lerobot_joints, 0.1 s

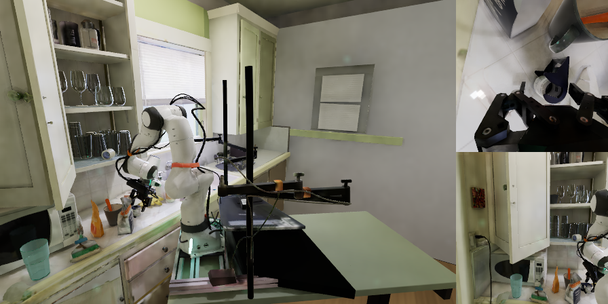R joints -43 14 -2 -141 57 155 18, 366 -337 48, 35 11 -93, 85 -46 27, 84. Camera -94 1001 715, -7 -97 -23, -100 8 0
{"j1.pos": -43.3, "j2.pos": 13.6, "j3.pos": -1.8, "j4.pos": -140.9, "j5.pos": 57.1, "j6.pos": 155.5, "j7.pos": 18.5, "grip.pos": 95}

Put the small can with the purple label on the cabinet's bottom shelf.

{"j1.pos": -43.4, "j2.pos": 16.5, "j3.pos": -0.7, "j4.pos": -139.4, "j5.pos": 60.6, "j6.pos": 158.1, "j7.pos": 16.1, "grip.pos": 95}
